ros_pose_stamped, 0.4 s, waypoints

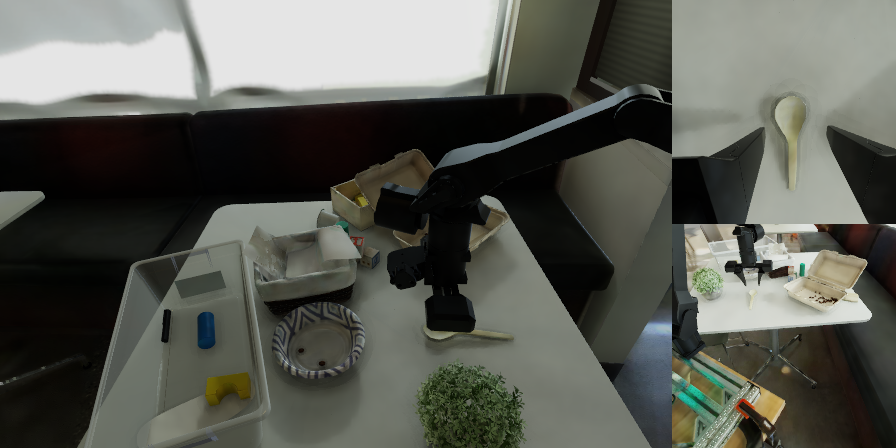R 367 63 54, 0 0 -100, 53 -85 0, 53. Camera 202 478 523, 56 -61 -56, -77 -63 -7
pose: {position: {x: 0.3674, y: 0.0631, z: 0.0537}, orientation: {x: -0.961, y: -0.275, z: 0.001, w: 0.001}}
gripper: {position: 0.0535}

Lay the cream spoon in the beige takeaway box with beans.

pose: {position: {x: 0.3683, y: 0.0673, z: 0.0116}, orientation: {x: -0.957, y: -0.290, z: 0.000, w: -0.001}}
gripper: {position: 0.0533}
